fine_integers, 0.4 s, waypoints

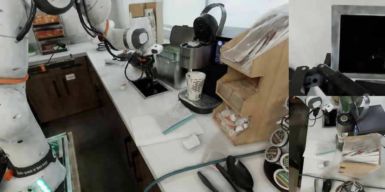R 589 258 73, 12 -1 -99, 4 100 -1, 84. Camera 206 -541 486, 33 80 -49, 90 -42 -9
58866,25807,7300,630,30180,-167,8395

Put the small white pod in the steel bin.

54600,9491,10190,-6938,29725,61,6624
